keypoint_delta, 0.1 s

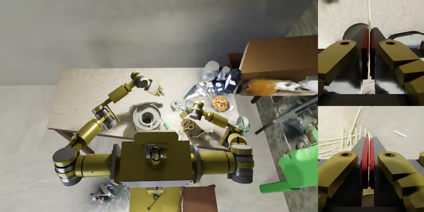R 215 1345 625, -15 96 22, 82 0 57, 1. L 53 1224 749, 52 85 14, 40 -38 84, 1. Camera 1372, 2 88 47, 100 -2 0

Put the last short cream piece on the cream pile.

R500500500477500484523500516 L497502502498502496501499504
